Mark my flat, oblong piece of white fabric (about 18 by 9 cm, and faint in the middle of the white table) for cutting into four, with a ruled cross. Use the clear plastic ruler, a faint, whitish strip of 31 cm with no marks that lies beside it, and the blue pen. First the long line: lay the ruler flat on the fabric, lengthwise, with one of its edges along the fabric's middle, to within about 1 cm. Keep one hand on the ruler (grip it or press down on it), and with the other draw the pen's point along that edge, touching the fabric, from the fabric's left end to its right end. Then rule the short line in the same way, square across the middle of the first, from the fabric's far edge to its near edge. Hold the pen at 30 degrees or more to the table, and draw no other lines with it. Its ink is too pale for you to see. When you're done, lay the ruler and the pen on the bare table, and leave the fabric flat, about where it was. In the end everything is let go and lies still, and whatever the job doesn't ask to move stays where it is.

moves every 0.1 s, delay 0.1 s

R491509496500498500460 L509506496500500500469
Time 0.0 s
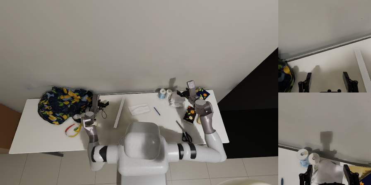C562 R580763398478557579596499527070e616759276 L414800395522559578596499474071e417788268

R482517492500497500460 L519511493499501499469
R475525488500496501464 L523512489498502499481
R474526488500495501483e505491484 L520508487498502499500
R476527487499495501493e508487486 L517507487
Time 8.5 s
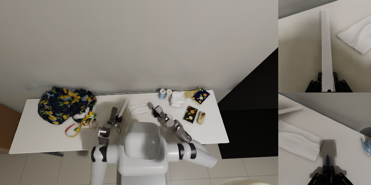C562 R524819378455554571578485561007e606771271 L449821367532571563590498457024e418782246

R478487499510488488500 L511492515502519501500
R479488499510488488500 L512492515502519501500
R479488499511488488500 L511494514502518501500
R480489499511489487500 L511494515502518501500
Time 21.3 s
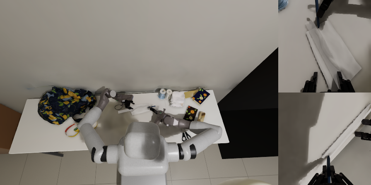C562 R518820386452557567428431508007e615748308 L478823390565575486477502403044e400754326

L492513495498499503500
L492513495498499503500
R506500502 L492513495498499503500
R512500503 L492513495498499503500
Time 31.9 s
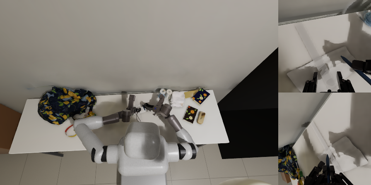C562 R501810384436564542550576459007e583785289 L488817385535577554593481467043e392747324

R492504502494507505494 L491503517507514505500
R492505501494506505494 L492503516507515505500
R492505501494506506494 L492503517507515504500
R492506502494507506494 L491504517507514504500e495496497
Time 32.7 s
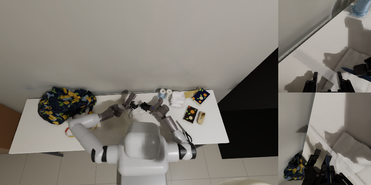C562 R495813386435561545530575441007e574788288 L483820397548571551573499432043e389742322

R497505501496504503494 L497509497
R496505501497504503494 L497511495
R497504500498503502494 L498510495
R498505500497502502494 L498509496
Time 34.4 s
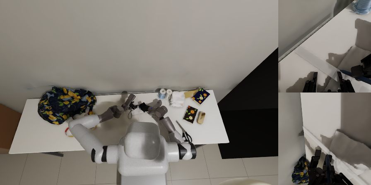C562 R492816387434559546519572433007e570790286 L483823397549569553573500432043e388744322

R503505500 L495513492
R504507500 L495513492
R503506500 L495513492
R501506499 L495513492
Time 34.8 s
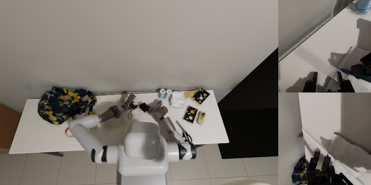C562 R493818388434559546519572433007e570789286 L483823397549569553573500432043e388744322

R500506499 L495513492
R500504499 L495513492
R500502499 L495513492
L495513492
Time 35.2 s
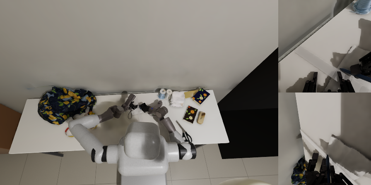C562 R493820388434559546519572434007e571790285 L483823397549569553573500432043e388744322

L495513492
L495513492
L495513492
L495513492
L495513492
R499501496 L495513492
R499502493 L495513492
R502502486 L495513492
R505502482 L495513492
R506502480 L495513492
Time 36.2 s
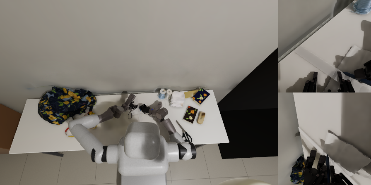C562 R494820383433559546519573434007e572789281 L483823397549569553573500432043e388744322

R506501479 L495513492
R506501481 L495513492
R505501484 L495513492
R504501487 L495513492
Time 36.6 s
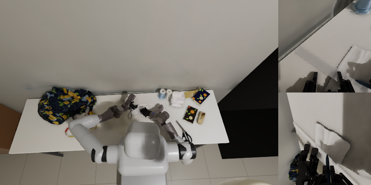C562 R495820375433559546519573434007e574789275 L483823397549569553573500432043e388744322

R503501493 L495513492
R502501494 L495513492
R503501494 L495513492
R503501493 L495513492
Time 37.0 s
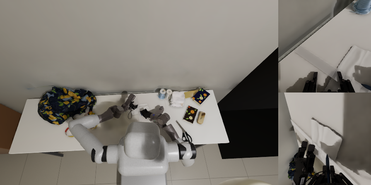C562 R496820373434559546519573434007e576788272 L483823397549569553573500432043e388744322

R503501493 L495513492
R503502493 L495513492
R503501494 L495513492498500502500
R502501496 L495513492498500502500
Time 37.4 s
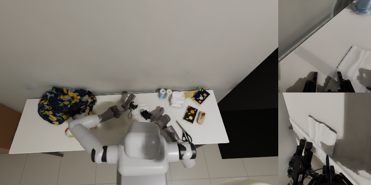C562 R496820370433559546519573434007e577788269 L483823397550568554573500432043e388744322

R502501499 L495513492497500502500
R501501500 L495513492497500502500
L495513492497500502500
L495513492497500502500
L495513492497500502500
L495513492497500502500
L495513492497500502500
L495513492497500502500
R502501494 L495513492497500502500
R504501487 L495513492497500502500
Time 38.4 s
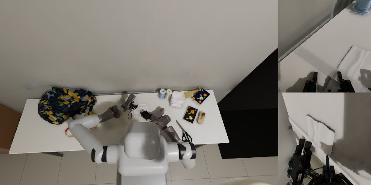C562 R497820369434559546519572434007e577787268 L483823397550568554573500432043e388744322

R506491488 L495513492497500502500
R506479494 L495513492497500502500
R512477504505497497494 L498502496497500502500
R519483510510494492494 L501491501497500502500
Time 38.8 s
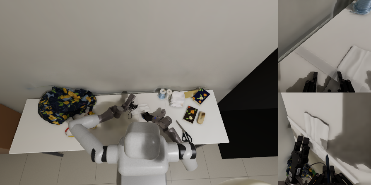C562 R500816365435561545522572434007e581786266 L483823396549569553573500432043e388743322

R519488513513492489494 L502490502499496501500
R515490511513491489494 L504489505501491500500
R511492510513491489494 L505494501500490499500
R509493509513491489494 L506497500500491499500
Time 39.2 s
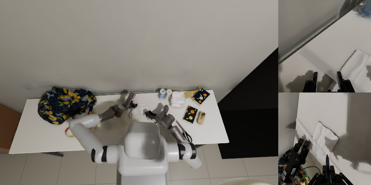C562 R508814369441565548542576450007e588783270 L482820398542570557580500440043e390744323

R507494508512491489494 L505498500501490499500
R507495508512491489494 L505498500501490499500
R507495508513491490494 L505499499500490499500
R507496508513491489494 L504499501500490500500e511517501
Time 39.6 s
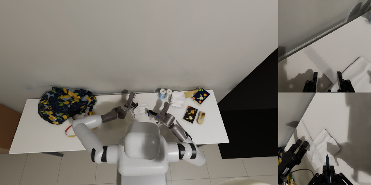C562 R513814372447566552560573468007e593781273 L482819399533570564589501454043e393748324

R506497507512491489494 L505499501500490500500e512518501
R505496507512490489494 L505500500500489499500
R505498507512490489494 L504500501501489499500
R505498507512491489494 L504500501500490499500
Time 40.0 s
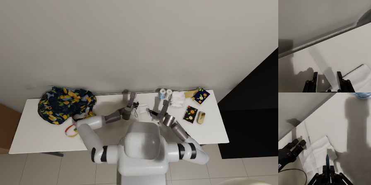C562 R516814375452566557576564489007e598778275 L483818400522569569595501469043e398754325

R506499506512491489494 L503501501500490499500
R505500506512491489494 L503500502501489499500
R505501506511491489494 L503501501500489500500
R505501506511490489494 L504501501500489500500
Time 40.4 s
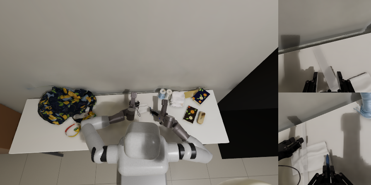C562 R520815378457565563586550508007e603774277 L483818401511568572599501484043e404758326

R506501506511491489494 L504501502500489499500
R506503506511491488494e507494504 L503502501500490499500
R505503506511491489494 L502502501500490500500
R505504506511491489494 L503502501500489500500
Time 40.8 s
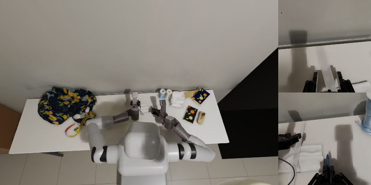C562 R523817380460561568591531526007e606771279 L483818403500568574600501500043e411761328

R506505507511491489494 L503502502500489499500
R505505506511491489494 L503503502500489499500
R505507506510492490494 L502505501501490500500e520456537
R504508505508493492494 L501502504502493502500e521451538
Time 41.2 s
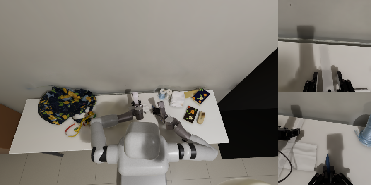C562 R526820383462557573591510540007e609768280 L485822401489570571598497517043e419759333

R504507505506495493494 L498495509504496504500
R501503503503497496494 L500498505502498501500
R499502502 L501502502
R499503502501499500494 L500506500
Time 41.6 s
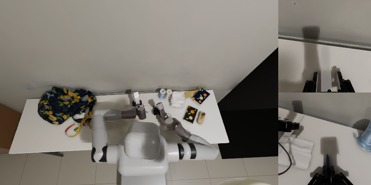C562 R528822384462556574590502544007e610767281 L484821404485567573598499521043e424748341

R499505502502499499494 L500508499e506495504
R498505501 L501508498e507493505
R498504501500498500494 L501504501
R498501501 L501503501
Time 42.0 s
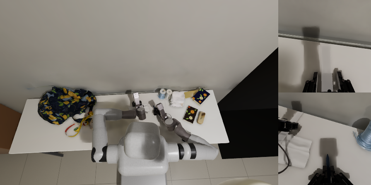C562 R529825385463555575589500545007e609767281 L484824404485567573598499521043e425747342

R498499501 L501502499
R498499500 L501501498
R498499500 L502501498
L502501498
L501501498
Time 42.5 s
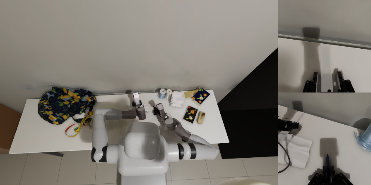C562 R529825385462555575589500545007e609767282 L484824404485566573598499521043e426747342

hold
hold
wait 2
R500500500500500500515 L499501500500500501494
R500500500500500500515 L498502500500500501494
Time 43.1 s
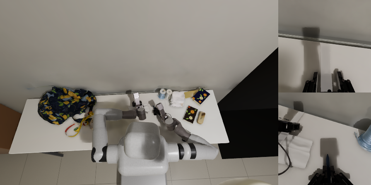C562 R528825385462555574589500546009e609767282 L484824404485567573598500521042e426747342

R500500500500500500512 L499502500500500500488
L499502500499500500488e502495502
L499501500499500500488e502495502
L501501500500500500488
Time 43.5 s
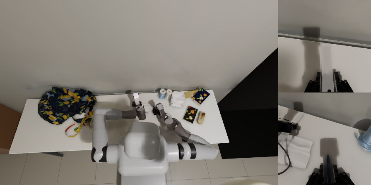C562 R528824385462555574589500546020e609767282 L484824404484567573598500521026e426746342

L501501500500500500488
L501501500500500500488
L500501500500500500494
L500501500500500500494
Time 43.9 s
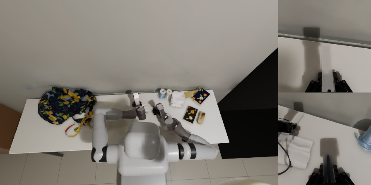C562 R528824385462555574589500546020e609767282 L484824404484567573598500521024e426746343

L500501499500500500494
L500501499500500500504
R501494499 L493493497
R502487497 L487484495
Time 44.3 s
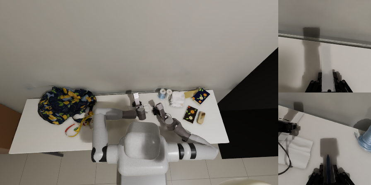C562 R529824385462555574589500546020e610767282 L483824403485567573598500521024e424745342

R502483495 L475483495
R502484493 L469487493e471479498
R503487492 L467491492e473478497
R504487491 L467494493
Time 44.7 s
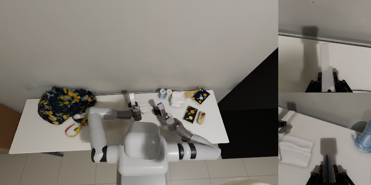C562 R530819382462555574589500546021e613763280 L472820400484567573598500521024e415740341

R504487490 L466498492
R503488490 L468501491
R501492494 L482499495
R502491494 L486501497e492489498
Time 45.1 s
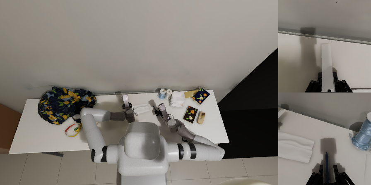C562 R532815379462556574589499546021e616759279 L460820397484567572598500521024e406736338

R503489492 L486502498e493488499
R503489492 L483502498
R502492493 L488502498
R502491495 L493502499
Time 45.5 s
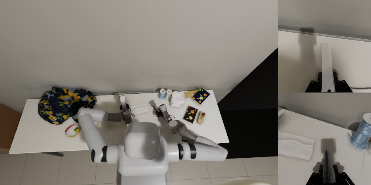C562 R533812376462555574589499546021e618756278 L455822396484567573598500521024e403733337

R501491496 L496502500
R500491497 L497503499e503492503
R500492497 L496504499e504491504
R500491497 L497501502
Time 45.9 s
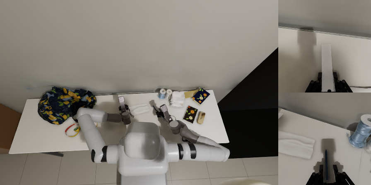C562 R534810374462556574589499546021e620753277 L454824395484567572598500521024e403733337

R500491497 L497501502
R499493498 L498500502
R499496499
R499498500
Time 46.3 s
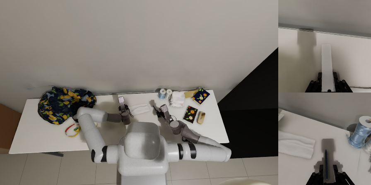C562 R534808374462556574589499546021e621751277 L453824395485567573598500521024e403732338

R498498500
R498497500
R498497500
R499498500
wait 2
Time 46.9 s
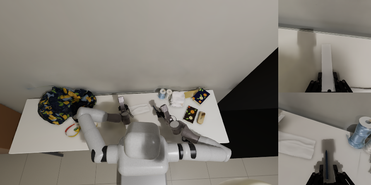C562 R534807374462555574589500546021e621751277 L453824395484567573598500521024e403732338

hold
L500500500500500500516
L500500500500500500517
L500500500500500500512
hold
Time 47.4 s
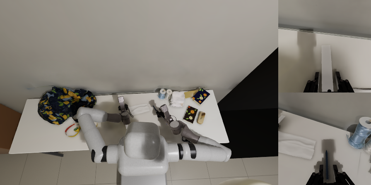C562 R534807374462555574589500546021e621751277 L453824395485566573598500521039e403732338

hold
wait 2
L504486486
L507472472
L513462466
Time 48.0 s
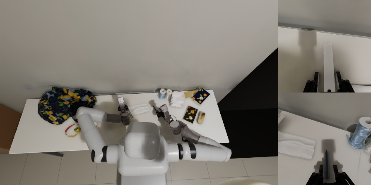C562 R534807374462555574589500546021e621751277 L453819390483567573598501522039e403728338

L512460464
L509475478
L505488497501503501500
L501498501
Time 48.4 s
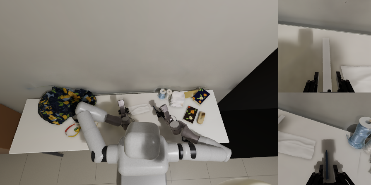C562 R534807374462555574589500546021e621751277 L456810380484567572598500522039e405719340

L502498501
L502498501
L502498501
L502499501
hold
